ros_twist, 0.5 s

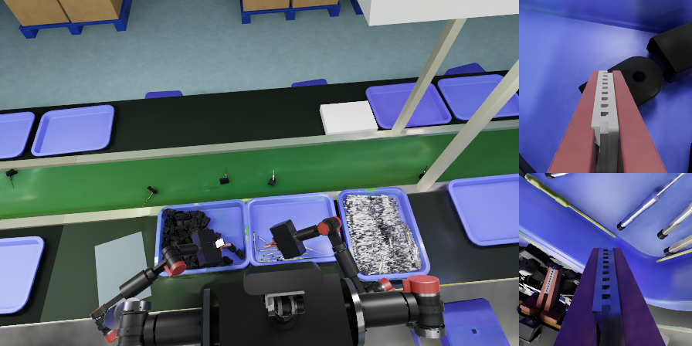R 330 6 56, 8 71 -70, -80 -37 -46, 0. L 355 177 31, 26 -66 -71, -96 -27 -11, 0. Camera -99 41 1347, 52 -2 -85, -8 -100 -3

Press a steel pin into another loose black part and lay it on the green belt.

right_twist: {linear: {x: -0.007, y: 0.002, z: -0.002}, angular: {x: -0.13, y: -1.14, z: 1.17}}
right_gripper: {position: 0.017}
left_twist: {linear: {x: 0.000, y: 0.000, z: 0.000}, angular: {x: 0.00, y: 0.00, z: 0.00}}
left_gripper: {position: 0.000}
